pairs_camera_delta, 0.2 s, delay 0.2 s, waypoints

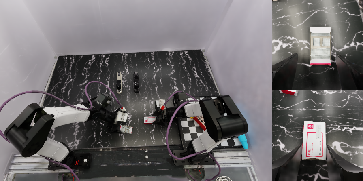R 97 160 864, -91 24 34, -1 -83 56, 40. L -75 192 834, 77 46 43, -19 82 -53, 66. Camera 835, -2 -55 -84

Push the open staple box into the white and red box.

R: position x=+0 y=+0 z=+0 rotation rx=+0.5 ry=-0.2 rz=-0.2 grip=-6 | L: position x=-7 y=+12 z=+6 rotation rx=-0.7 ry=-1.4 rz=+0.7 grip=+1
